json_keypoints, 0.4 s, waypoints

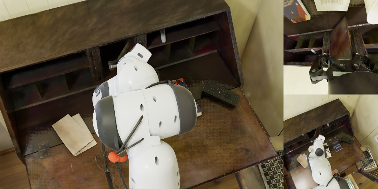R 668 -122 185, 74 -15 -66, 19 98 -1, 84. Camera -158 84 1198, 53 -17 -83, -32 -95 -1
{"arm": {"points": [579.9, -104.1, 264.5, 658.6, -173.1, 185.9, 677.9, -70.7, 184.5]}}

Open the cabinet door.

{"arm": {"points": [535.5, -148.6, 275.3, 602.4, -221.7, 190.0, 630.9, -122.0, 190.1]}}
